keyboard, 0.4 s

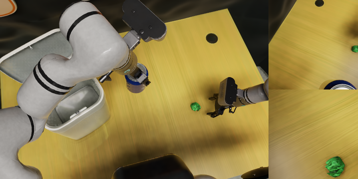R 329 915 253, -34 94 8, 23 0 97, 64. L 6 552 249, 20 94 26, 68 6 -74, 62. Camera 977, 0 94 34, 100 0 0

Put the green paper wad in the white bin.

R> a17 f9 w3 L> a22 r4 s8 j1 x40
